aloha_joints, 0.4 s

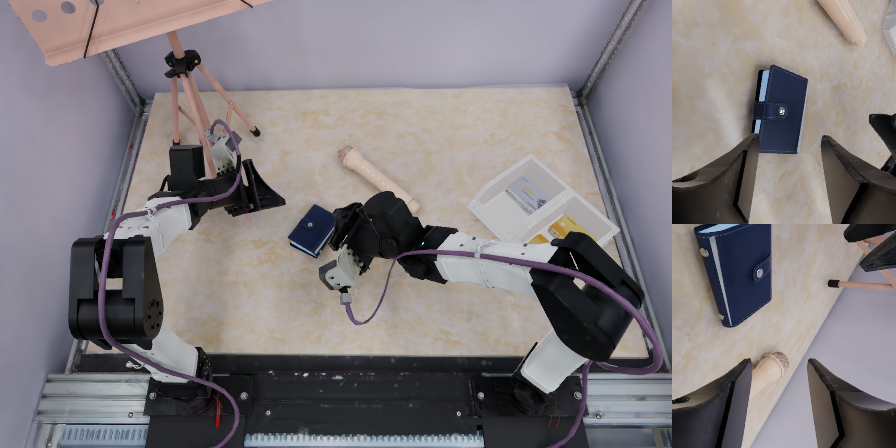R joints 48 93 51 6 -9 -98, 312 33 118, 40 70 -59, 29 51 81, 43. L joints 0 92 52 -5 44 -18, 369 182 113, 50 -70 -51, -25 -69 68, 49. Camera -158 15 962, 48 3 -87, 1 -100 -3
[-0.005, 1.610, 0.911, -0.080, 0.771, -0.307, 0.54, 0.844, 1.628, 0.887, 0.099, -0.154, -1.711, 0.48]

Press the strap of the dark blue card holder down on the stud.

[-0.006, 1.616, 0.905, -0.066, 0.760, -0.315, 0.55, 0.849, 1.635, 0.900, 0.103, -0.142, -1.717, 0.48]
